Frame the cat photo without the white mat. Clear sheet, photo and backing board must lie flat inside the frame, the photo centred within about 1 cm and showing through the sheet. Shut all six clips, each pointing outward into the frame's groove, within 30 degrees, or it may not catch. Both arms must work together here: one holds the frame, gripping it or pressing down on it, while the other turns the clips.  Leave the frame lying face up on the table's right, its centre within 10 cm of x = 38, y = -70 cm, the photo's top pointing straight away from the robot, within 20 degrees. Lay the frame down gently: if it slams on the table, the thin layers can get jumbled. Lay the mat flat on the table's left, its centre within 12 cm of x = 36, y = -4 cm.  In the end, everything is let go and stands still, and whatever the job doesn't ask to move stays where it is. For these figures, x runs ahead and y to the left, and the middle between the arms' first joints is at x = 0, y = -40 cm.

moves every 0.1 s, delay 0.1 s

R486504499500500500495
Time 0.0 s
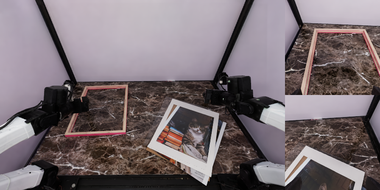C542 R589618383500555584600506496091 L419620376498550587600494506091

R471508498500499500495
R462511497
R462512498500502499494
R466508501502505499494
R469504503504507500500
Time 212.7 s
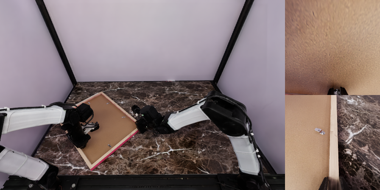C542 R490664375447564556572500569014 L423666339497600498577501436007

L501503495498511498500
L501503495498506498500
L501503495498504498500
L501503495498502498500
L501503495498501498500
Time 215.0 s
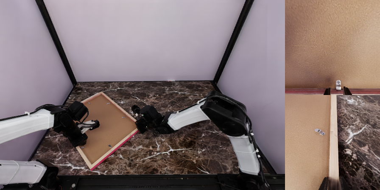C542 R490664375447564556572500569014 L425659341506599514570506429016

L504489506508545505500
L512492505506549506500
L520492504505544505500
L528491504504536503500
L533489506504532502500
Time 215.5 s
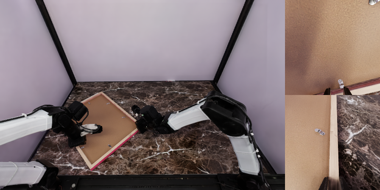C542 R490664375447564556572500569014 L428659339506599513529510405016

L535485511505529501500
L536484513506527500500
L537484512506526499500
L538485512506525499500
L540484512506525498500
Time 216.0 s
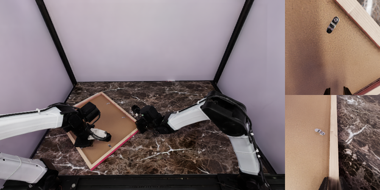C542 R490664375447564556572500569014 L439659338507599508493509401016

L542484513506525498500
L544484513506525497500
L545484512506526497500
L545485511506525497500
L543485510506523496500
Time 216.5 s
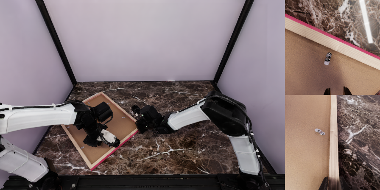C542 R490664375447564556572500569014 L451658338507600506462508408016

L538485510505518496500
L526491510503512497500
L518496509502506498500
L511500507501503499500
L510499506501501499500
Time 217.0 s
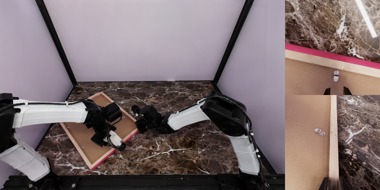C542 R490664375447564556572500569014 L457659338505600504448506415016

L511498507501501498500
L511499507501501498500
L511499507501501499500
L511498507
L511495507502500497500
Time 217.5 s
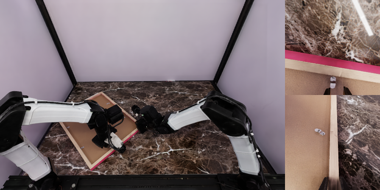C542 R490664375447564556572500569014 L456663337501600500447501415016

L512492508503500496500
L512491508503500496500
L512491508503500496500
L512491508503500496500
L512491508503500496500
L511491508503500496500
L508493506502500497500
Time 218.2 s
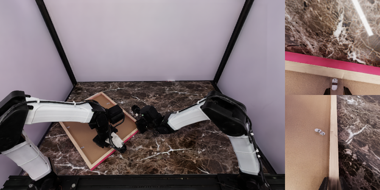C542 R490664375447564556572500569014 L458662339503600502447503415016

L504496503
L501499501
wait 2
L499504498498502501500
L498508497497503503500
L497511496497504504500
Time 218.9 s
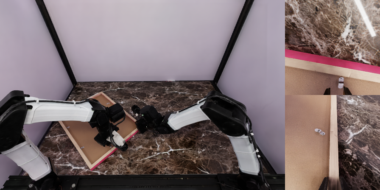C542 R490664375447564556572500569014 L459662339503600502446504416016

L497510497497503503500
L497508496497503503500
L497508496497504503500
L497510496497504503500
L496511495497504504500
